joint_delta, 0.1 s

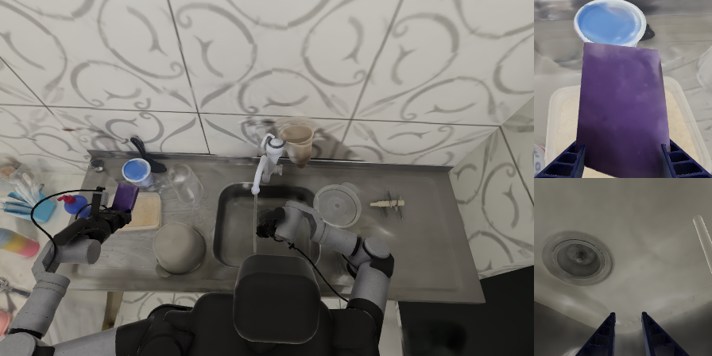R joints -62 -37 54 -105 -54 77 114, 399 13 -1, 22 27 -94, -76 65 1, 25. L joints 53 85 45 -110 93 27 91, 395 515 134, 77 -2 -64, -2 -100 0, 58. Camera 0 1 1128, 48 0 -88, 4 -100 2

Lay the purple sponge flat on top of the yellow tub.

R511521487535515508496499 L500500500500500500500496
